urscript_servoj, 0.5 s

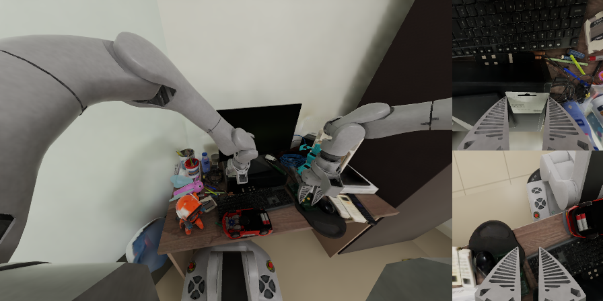R joints 69 -72 -159 -115 -18 40 58, 230 -329 148, 0 0 -100, 20 98 0, 39. L joints -42 0 136 -102 4 22 -48, 433 -27 130, 53 6 -84, -11 99 0, 79. Base. Camera -117 25 645, 84 0 -54, -1 -100 -1
servoj([1.2077, -1.2579, -2.7708, -2.0136, -0.3179, 0.6939, 1.0064]) # right
rq_move(173) # right
servoj([-0.7412, 0.0067, 2.3676, -1.7767, 0.0640, 0.3913, -0.8425]) # left
rq_move(86) # left
set_base([0.000, 0.000, 0.0000])

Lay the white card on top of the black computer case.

rq_move(170) # right
servoj([-0.7416, 0.0082, 2.3759, -1.7881, 0.0711, 0.3859, -0.8343]) # left
rq_move(58) # left
set_base([0.000, 0.000, -0.0001])
